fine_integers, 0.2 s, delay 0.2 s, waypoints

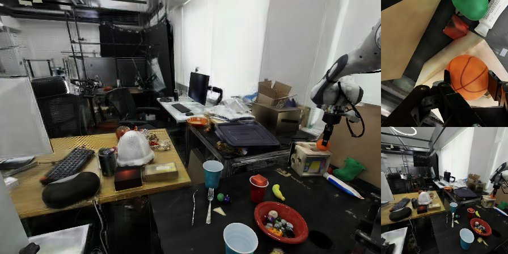R 441 -541 179, -1 0 -100, -19 98 0, 50. Camera 237 577 592, 71 -61 -35, -65 -76 1
44148,-54128,17855,3029,-31206,29,4950

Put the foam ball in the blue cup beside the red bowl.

44251,-54102,17771,3121,-31235,26,3601
